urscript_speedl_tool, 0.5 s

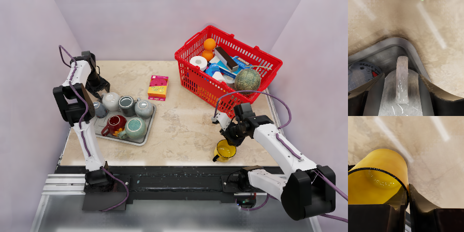R 266 781 286, -24 96 17, 64 2 77, 6. L -391 796 571, -16 98 12, 61 0 79, 51. Camera 855, 0 88 48, 100 0 0

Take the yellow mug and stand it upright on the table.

speedl(in_tool([-0.001, 0.000, 0.000, 0.01, 0.00, 0.00]), a=5) # right
rq_move(255) # right
speedl(in_tool([0.000, 0.000, 0.000, 0.00, 0.00, 0.00]), a=5) # left
rq_move(106) # left
